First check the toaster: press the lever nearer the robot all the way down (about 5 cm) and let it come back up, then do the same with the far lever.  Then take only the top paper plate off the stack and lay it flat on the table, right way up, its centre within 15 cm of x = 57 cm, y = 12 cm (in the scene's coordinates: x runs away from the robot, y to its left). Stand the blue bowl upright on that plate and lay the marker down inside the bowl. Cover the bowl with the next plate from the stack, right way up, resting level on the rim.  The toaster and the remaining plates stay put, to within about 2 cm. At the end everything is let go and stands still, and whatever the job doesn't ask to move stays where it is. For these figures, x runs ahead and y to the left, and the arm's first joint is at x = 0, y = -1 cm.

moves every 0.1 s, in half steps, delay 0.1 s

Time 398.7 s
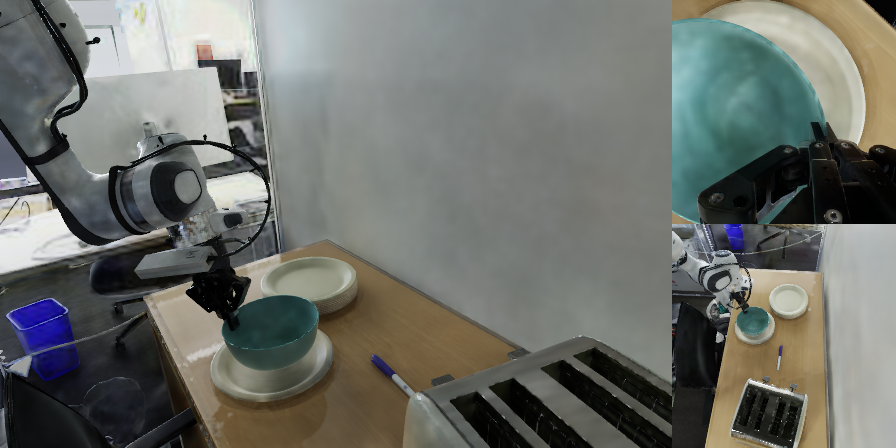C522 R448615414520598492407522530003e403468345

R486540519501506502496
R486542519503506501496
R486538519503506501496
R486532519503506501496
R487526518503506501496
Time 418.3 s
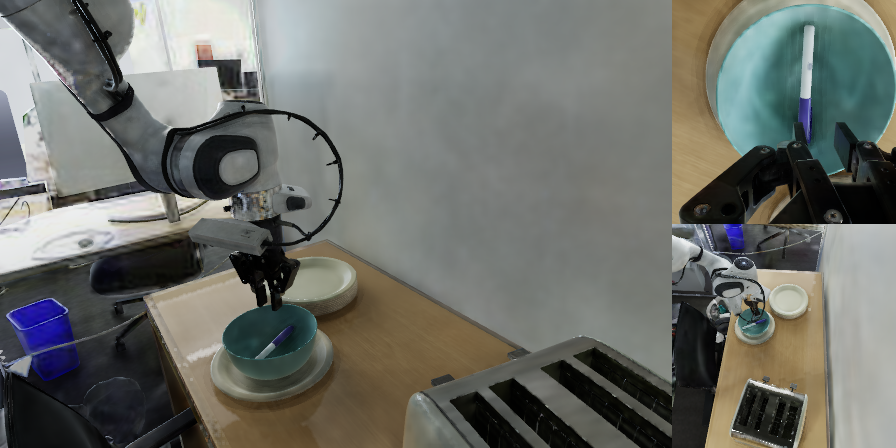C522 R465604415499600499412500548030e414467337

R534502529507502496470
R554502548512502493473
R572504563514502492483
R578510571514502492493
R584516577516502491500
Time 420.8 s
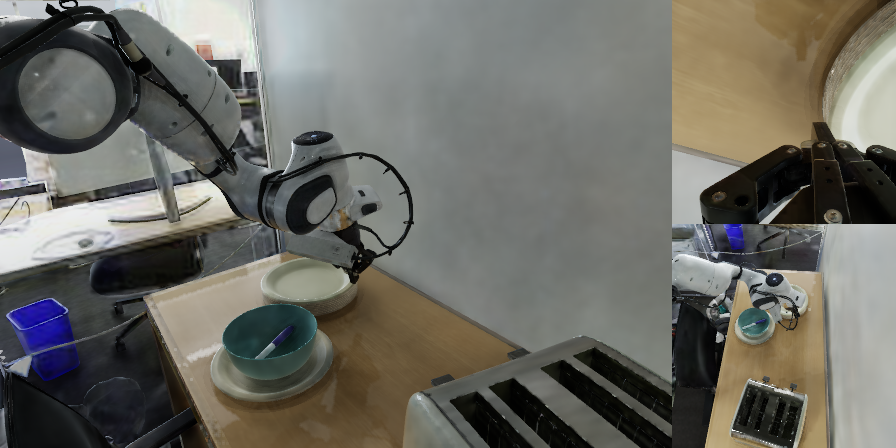C522 R505616455517594529415499552000e431503352

R500536512
R500536512
R500530512
R501524513
R501520513
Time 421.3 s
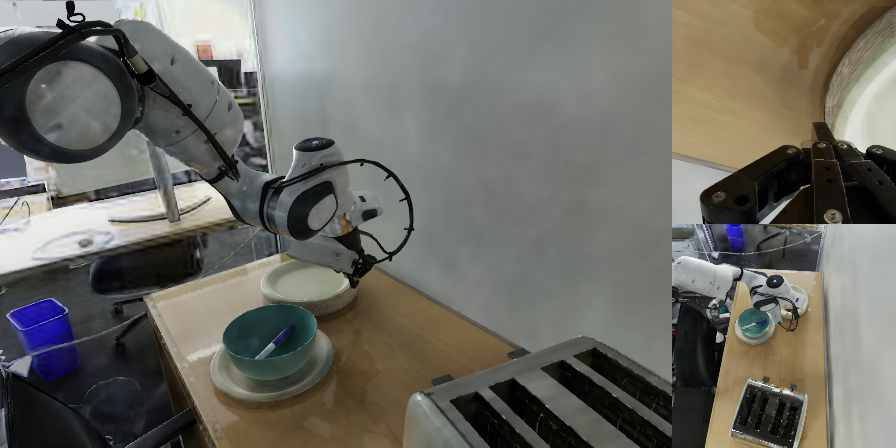C522 R505619455516594529415499553000e432505352

R501518513
R500518512
R499516510
R501514506
R504506503
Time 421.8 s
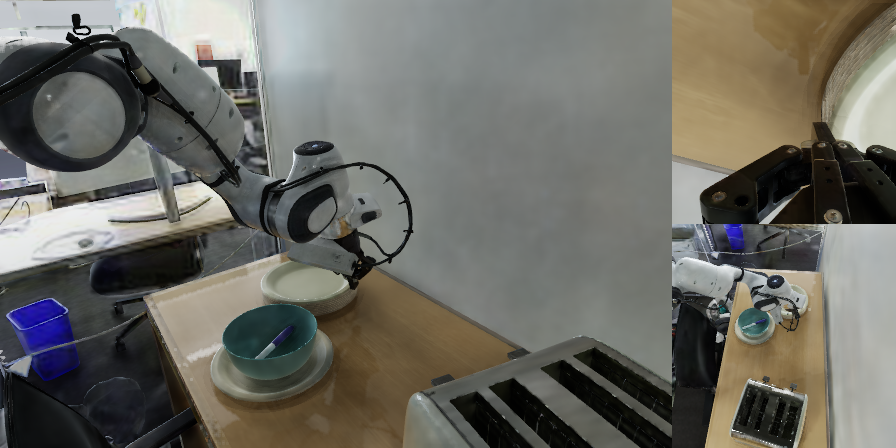C522 R504621456516594529414499552000e432507353

R505502497
R504498495
R502496495
R498496496
R495498496
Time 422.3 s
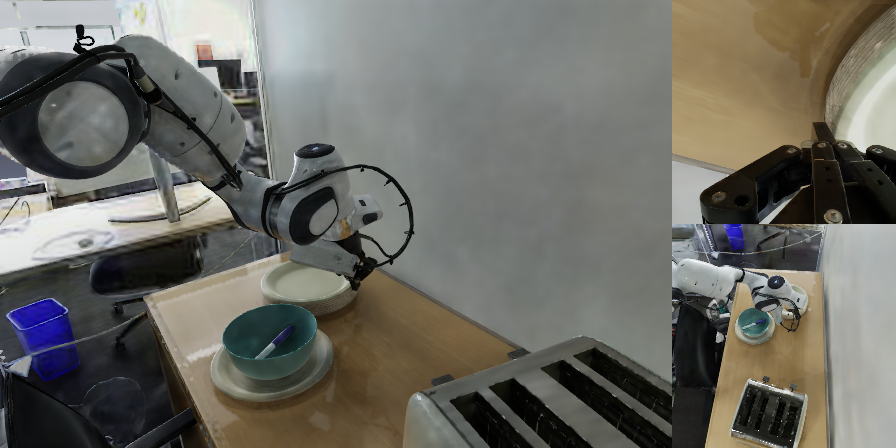C522 R505621457517594529414500552000e432509354

R495498496
R495498496
R497498495
R498498496
R498496496
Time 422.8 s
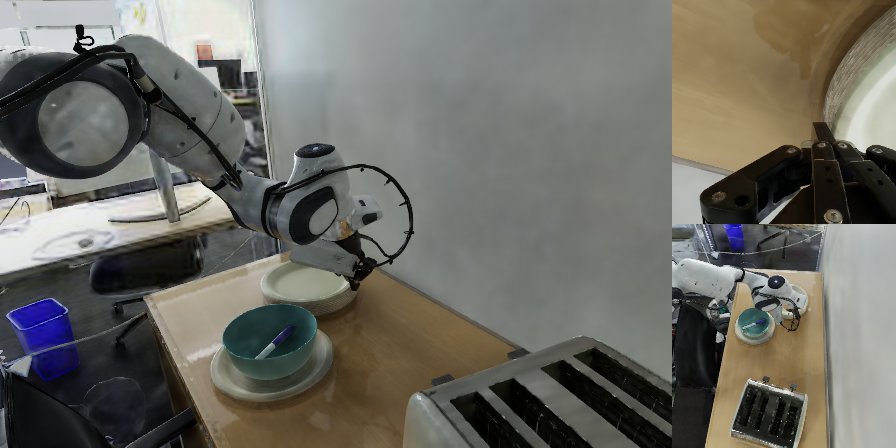C522 R505621457517594529414500551000e431509354

R498496496
R499496498
R498496496
R498498496
hold
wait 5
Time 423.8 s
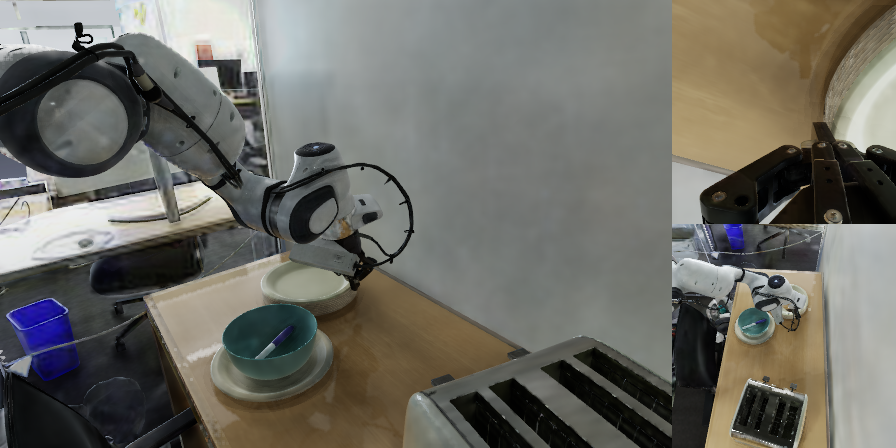C522 R505621456517594528414500551000e431508354

hold
hold
hold
hold
hold
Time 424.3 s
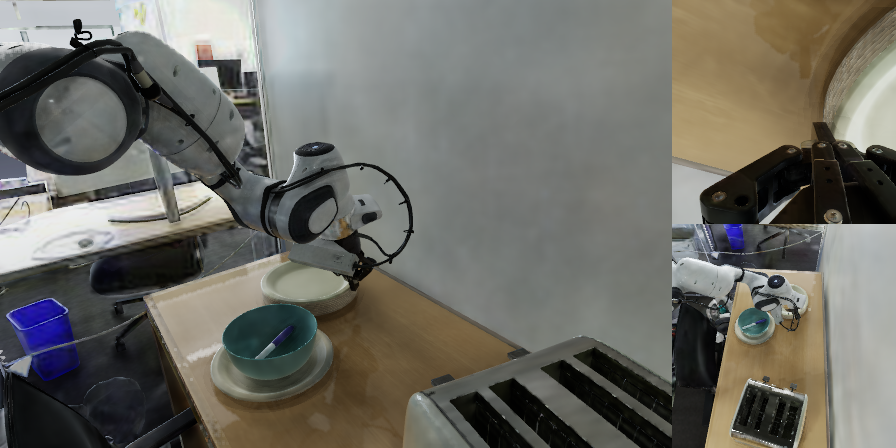C522 R504621456516595528414500551000e431508353

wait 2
R501500502502500499536
R501500502502500499536
R501500502502500499533
R501500502502500499524
R501500502502500499515
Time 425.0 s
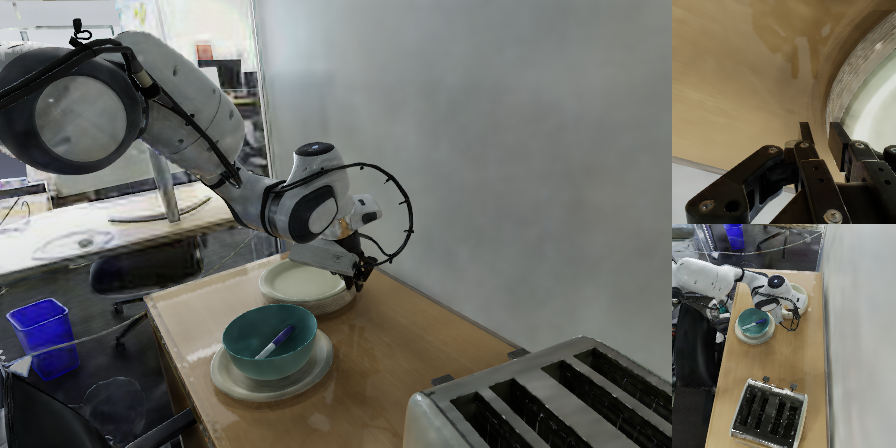C522 R505621456516595528414500551025e431508353

R501500502502500499506
hold
hold
hold
hold
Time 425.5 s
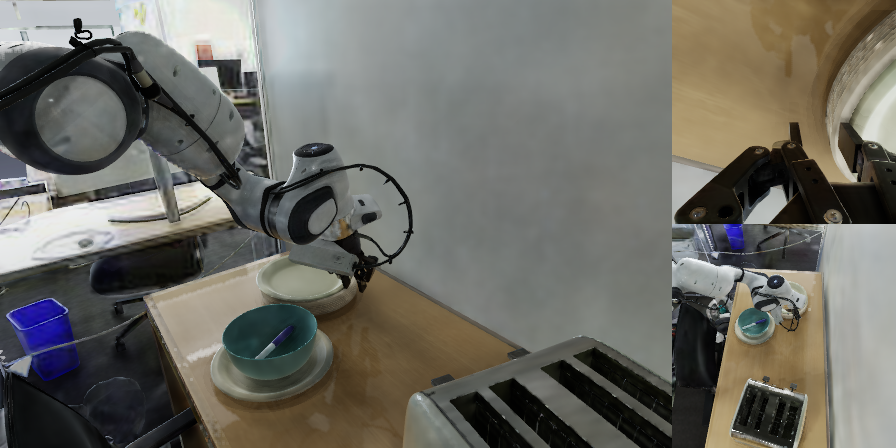C522 R505621456517594529414500551036e431508354

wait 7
R492502507
R485506510
R478510514
R473514517
R471516518
R469518519
R478516514
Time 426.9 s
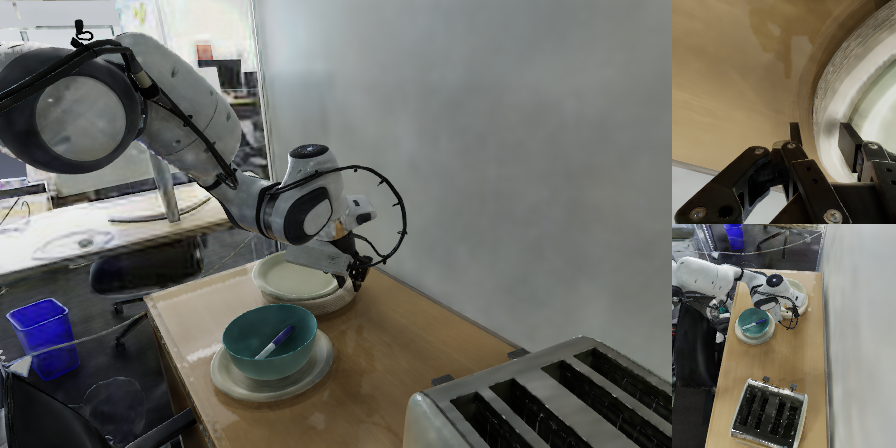C522 R501621458516594529414499551036e431508354

R489512509
R500510504
R504508503
R507484501
R509462500
R508430498
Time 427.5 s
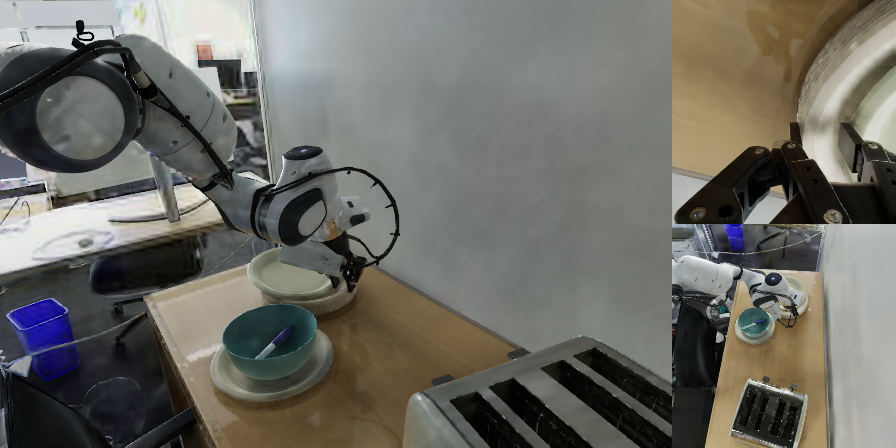C522 R499622460516594530414499551036e429507355

R506406494495500496500
R473414492488498486500
R441432492479494475500
R409458493473492464500
R393472500472490458500
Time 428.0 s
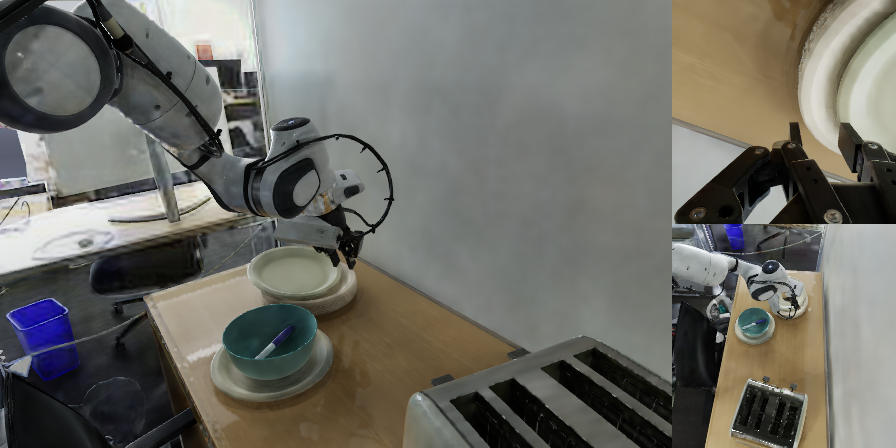C522 R496608461525593526413510548036e422498356

R415482499480492468500
R423482497482492467500
R431480495481492465500
R453480494485494469500
R437478503484492468500
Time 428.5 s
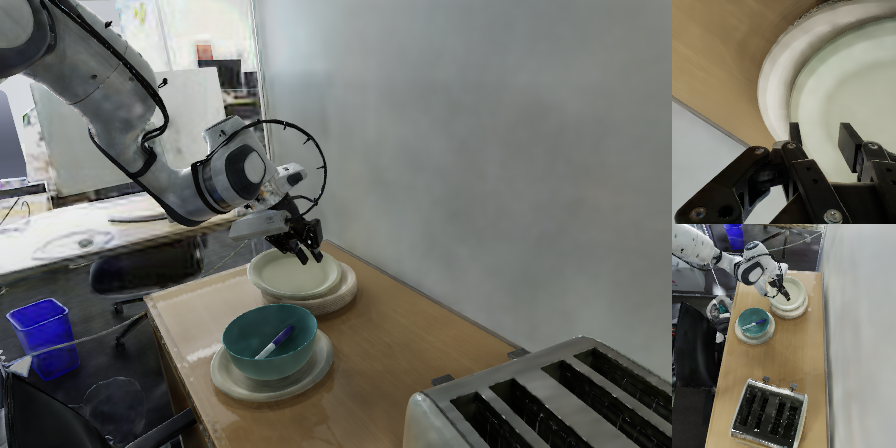C522 R481606462542589517415532541036e405491363

R427476508482490464500
R442480507485492469500
R431482511482492467500
R426486516479492461500
R444488515482494467500
